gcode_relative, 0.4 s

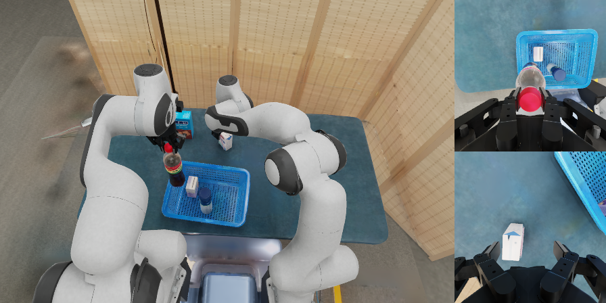R 586 61 175, 3 2 -100, -74 67 -1, 82. L 319 228 412, -4 -1 -100, -8 -100 1, 29. Camera -191 -4 1203, 55 4 -84, 9 -100 2

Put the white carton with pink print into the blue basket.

T1 G91 G1 X29.5 Y-3.5 Z-9.6 A0.1 B0.0 C-3.8 S82.5
T2 G91 G1 X-16.7 Y-19.5 Z-47.4 A-0.2 B0.1 C-0.1 S0.3
